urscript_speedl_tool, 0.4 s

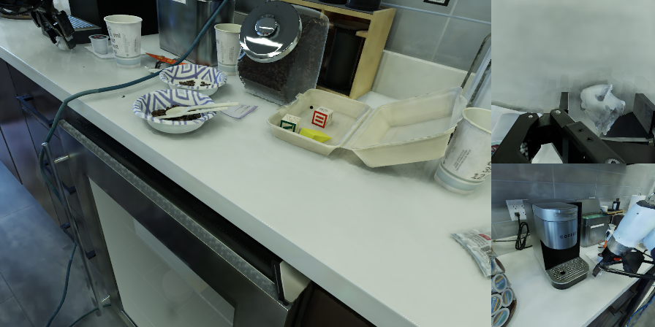R -488 281 939, 17 94 29, -85 0 52, 69. Camera 299, 5 57 82, 100 -9 0

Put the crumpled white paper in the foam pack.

speedl(in_tool([0.001, -0.001, 0.000, 0.01, 0.00, 0.02]), a=5)
rq_move(172)
